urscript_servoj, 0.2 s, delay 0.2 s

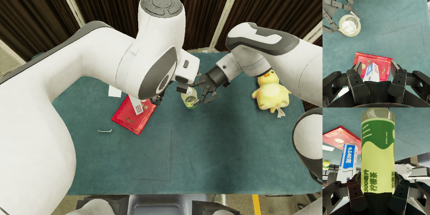R joints -22 34 23 -106 35 95 -8, 487 -86 161, -52 72 -46, -80 -60 -3, 55. L joints -11 -13 -16 -130 -4 118 34, 425 27 313, 0 -1 -100, -97 24 -1, 56. Camera 161 11 864, 36 2 -93, 8 -100 1
servoj([-0.3797, 0.6001, 0.4017, -1.8494, 0.6161, 1.6532, -0.1391]) # right
rq_move(91) # right
servoj([-0.1929, -0.2217, -0.2747, -2.2759, -0.0704, 2.0655, 0.6005]) # left
rq_move(88) # left

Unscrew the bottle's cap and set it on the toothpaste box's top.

servoj([-0.4070, 0.7251, 0.4197, -1.8415, 0.6930, 1.5881, -0.1678]) # right
rq_move(210) # right
servoj([-0.2156, -0.0943, -0.3171, -2.1779, -0.0315, 2.0865, 0.5529]) # left
rq_move(97) # left
